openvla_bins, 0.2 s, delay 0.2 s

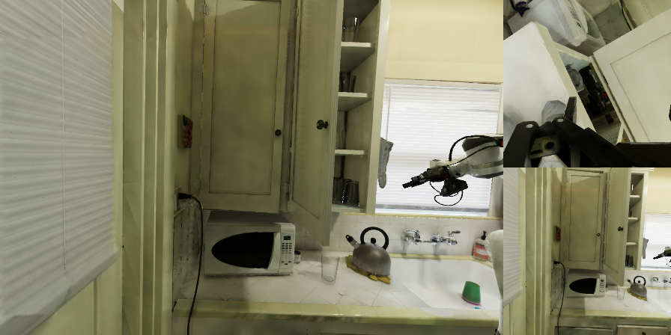R 725 75 948, -94 33 9, -23 -40 -89, 88. Camera 606, 5 -100 -5

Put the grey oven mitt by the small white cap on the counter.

130 127 144 132 121 135 254
